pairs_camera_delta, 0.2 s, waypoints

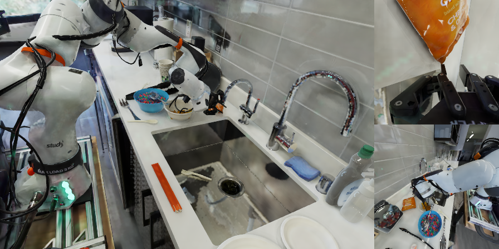R 173 -79 1160, 61 33 72, 58 -81 -12, 30. Camera 609, 7 -83 -55

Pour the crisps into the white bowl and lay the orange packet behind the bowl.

position x=-26 y=-36 z=-44 rotation rx=-0.2 ry=-1.8 rz=+1.8 grip=+40
